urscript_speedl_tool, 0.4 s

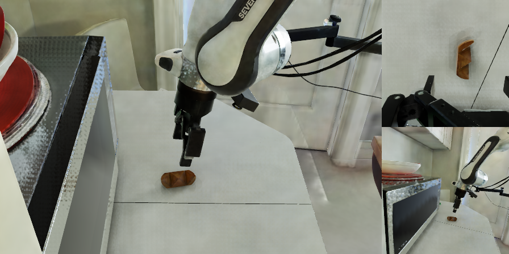R -21 534 640, -22 97 -5, 18 -1 -98, 83. Camera 620, 0 59 81, 100 0 0

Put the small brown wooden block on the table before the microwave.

speedl(in_tool([0.001, -0.001, 0.000, 0.00, 0.00, 0.00]), a=5)
rq_move(0)
